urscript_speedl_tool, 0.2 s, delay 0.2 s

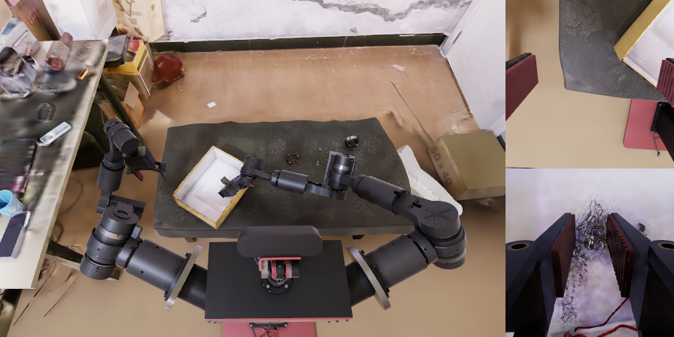R -164 1289 587, -33 89 32, 68 -1 74, 24. L -433 1082 548, 2 100 2, 100 -2 5, 86. Camera 1327, -2 88 48, 100 2 0

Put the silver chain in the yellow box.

speedl(in_tool([-0.013, -0.008, 0.011, 0.00, 0.00, 0.00]), a=5) # right
rq_move(202) # right
speedl(in_tool([0.000, 0.000, 0.000, 0.00, 0.00, 0.00]), a=5) # left
rq_move(0) # left
